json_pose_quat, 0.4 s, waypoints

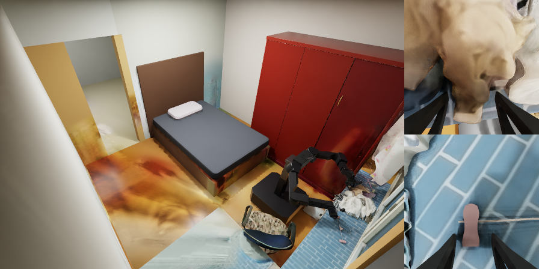R 666 -282 15, 45 28 -85, 54 -84 1, 45. L 629 217 20, 46 -12 -88, -7 -99 9, 61. Base. Camera 668 -1974 1852, -62 50 -61, 63 78 0
{"right": {"position": [0.666, -0.282, 0.015], "rotation": [0.074, -0.922, -0.274, -0.264], "gripper": 0.045}, "left": {"position": [0.629, 0.217, 0.020], "rotation": [0.055, 0.970, -0.025, 0.237], "gripper": 0.061}, "base": [0.000, 0.000, 0.000]}

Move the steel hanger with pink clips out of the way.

{"right": {"position": [0.671, -0.274, 0.015], "rotation": [0.079, -0.920, -0.274, -0.267]}, "left": {"position": [0.628, 0.217, 0.020], "gripper": 0.060}}
